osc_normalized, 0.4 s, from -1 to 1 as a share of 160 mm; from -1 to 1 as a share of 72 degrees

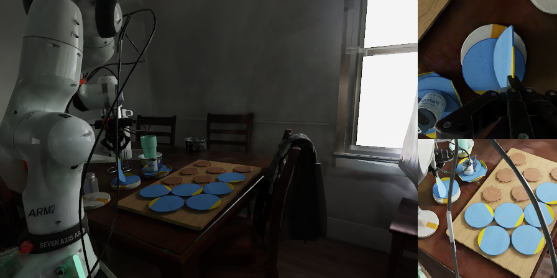R 355 437 140, 2 -1 -100, -85 52 -3, 2. Camera -123 -622 437, 69 69 -21, 70 -71 -4

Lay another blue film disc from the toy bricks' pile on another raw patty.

[0.460, -0.440, 0.048, -0.042, -0.043, -0.044, 1.00]
